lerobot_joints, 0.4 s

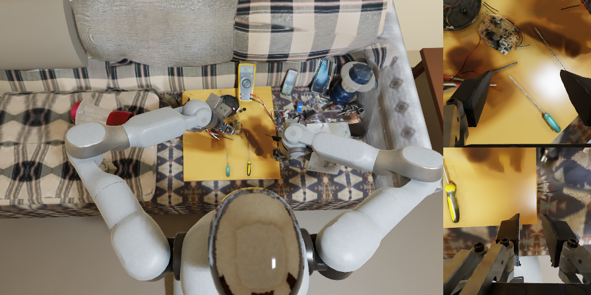R joints 7 35 -71 108 144 -25 64, 361 -210 110, 2 -1 -100, -5 -100 1, 24. L joints -18 -56 76 -94 -108 39 -20, 492 12 162, 18 -38 -91, -64 -75 19, 70. Camera 17 45 1333, 32 -1 -95, -3 -100 0
{"right_j1.pos": 7.0, "right_j2.pos": 35.3, "right_j3.pos": -71.2, "right_j4.pos": 108.3, "right_j5.pos": 143.8, "right_j6.pos": -25.0, "right_j7.pos": 63.5, "right_grip.pos": 24, "left_j1.pos": -18.4, "left_j2.pos": -55.8, "left_j3.pos": 76.2, "left_j4.pos": -93.9, "left_j5.pos": -108.4, "left_j6.pos": 38.7, "left_j7.pos": -19.8, "left_grip.pos": 71}

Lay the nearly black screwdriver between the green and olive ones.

{"right_j1.pos": 9.6, "right_j2.pos": 21.4, "right_j3.pos": -71.0, "right_j4.pos": 107.5, "right_j5.pos": 138.7, "right_j6.pos": -37.9, "right_j7.pos": 55.3, "right_grip.pos": 24, "left_j1.pos": -41.4, "left_j2.pos": -74.8, "left_j3.pos": 123.2, "left_j4.pos": -65.2, "left_j5.pos": -80.3, "left_j6.pos": 21.6, "left_j7.pos": 37.4, "left_grip.pos": 55}
